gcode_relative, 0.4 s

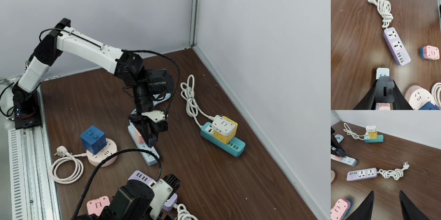R 305 -258 188, 68 31 -66, 42 -91 0, 51. L 364 22 103, -5 -60 -80, -97 -15 17, 27. Camera 185 -572 896, 24 64 -73, 94 -35 0

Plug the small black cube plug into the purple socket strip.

T1 G91 G1 X0.0 Y0.0 Z0.0 A0.0 B0.0 C0.0 S51.6
T2 G91 G1 X-12.8 Y-34.1 Z2.6 A1.0 B-2.3 C7.8 S0.0
